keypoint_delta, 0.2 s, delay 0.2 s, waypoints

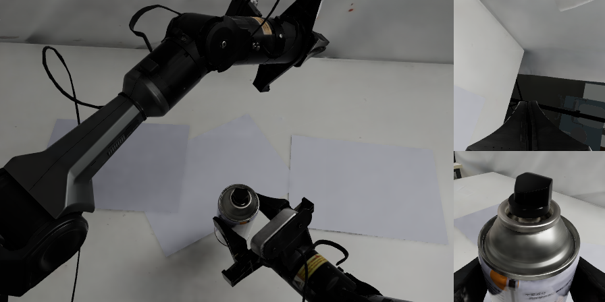R 15 567 250, -66 22 72, 74 1 67, 60. L 134 420 457, 72 48 51, 42 -88 23, 0. Camera 725, 0 85 53, 100 0 0

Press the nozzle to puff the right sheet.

R501533492530522520468521466 L484477496502486507504487508
